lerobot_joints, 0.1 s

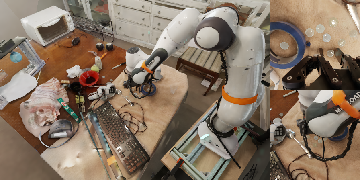R joints 1 27 11 -125 -12 152 50, 537 131 31, -1 0 -100, 49 87 0, 32. Camera 37 560 888, 45 -40 -80, -66 -75 0
{"j1.pos": 1.3, "j2.pos": 27.1, "j3.pos": 11.1, "j4.pos": -125.5, "j5.pos": -11.6, "j6.pos": 151.7, "j7.pos": 50.5, "grip.pos": 38}

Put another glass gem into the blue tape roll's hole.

{"j1.pos": 2.1, "j2.pos": 29.8, "j3.pos": 10.3, "j4.pos": -123.4, "j5.pos": -12.2, "j6.pos": 152.8, "j7.pos": 51.6, "grip.pos": 38}
